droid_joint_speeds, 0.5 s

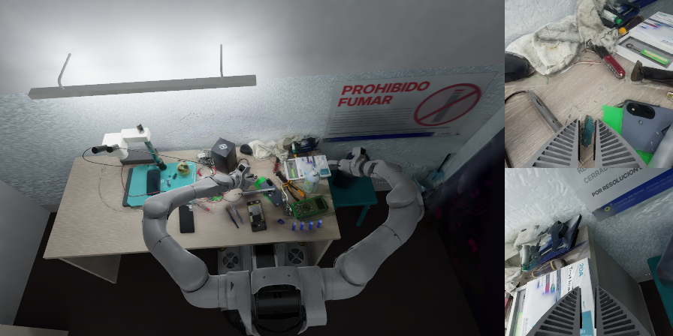R joints 18 -58 -147 -62 137 -24 23, 676 -390 57, 59 38 -71, -8 -85 -52, 19. L joints 2 45 114 -93 -88 17 7, 642 30 18, 50 -48 -72, -69 -72 0, 20. Camera -146 49 1367, 53 -1 -85, -6 -100 -2

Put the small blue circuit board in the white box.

[0.00, 0.00, 0.00, 0.00, 0.00, 0.00, 0.00, 0.85, 0.00, 0.00, 0.00, 0.00, 0.00, 0.00, 0.01, 0.88]
